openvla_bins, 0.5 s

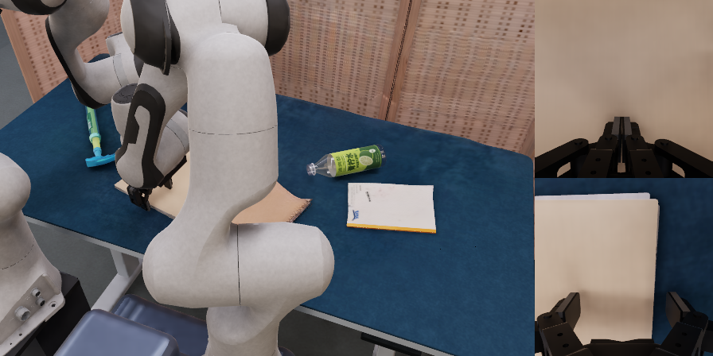R -271 43 1233, 0 64 77, -54 64 -54, 72. L -258 -71 1346, 27 82 50, -56 56 -61, 1. Camera 884, 0 -74 -67

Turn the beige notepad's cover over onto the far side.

128 128 128 128 128 128 216 128 129 128 128 128 128 0
